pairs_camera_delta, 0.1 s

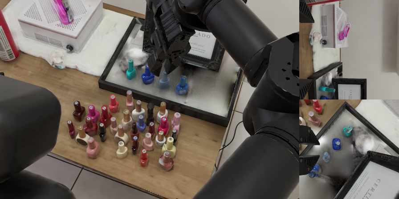R 34 -82 952, -11 35 93, 95 -23 20, 22. L -318 -48 906, 42 -57 70, 89 38 -23, 108. Camera 871, 2 -56 -83

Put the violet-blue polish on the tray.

R: position x=-15 y=+27 z=-13 rotation rx=-3.8 ry=+4.4 rz=+6.0 grip=-1
